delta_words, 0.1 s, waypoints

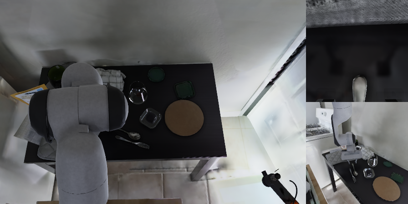R -201 1098 426, 50 83 -24, 42 2 91, 43. Camera 1126, 0 90 44, 100 0 0

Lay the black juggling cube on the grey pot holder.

R right 9 up 41 away 1 tipaway 0 open 2
